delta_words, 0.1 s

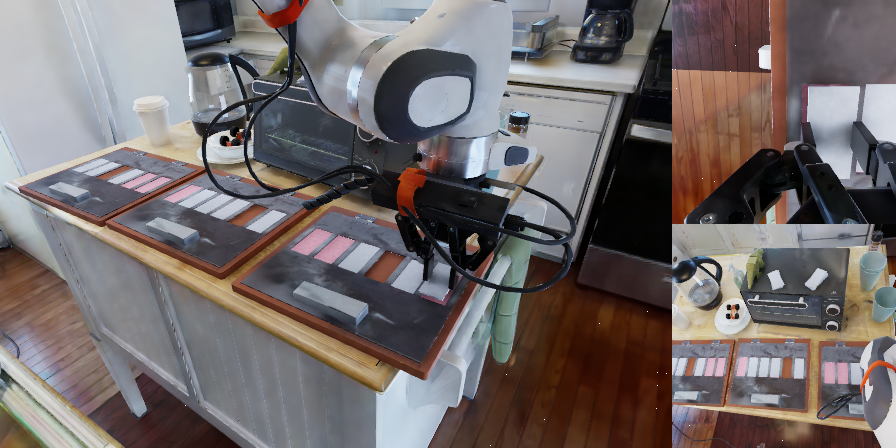R 134 376 466, 0 100 0, -84 0 55, 34. Camera 410, -2 52 85, 100 3 0

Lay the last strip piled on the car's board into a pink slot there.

R right 3 down 4 near 1 tipaway 0 close 33
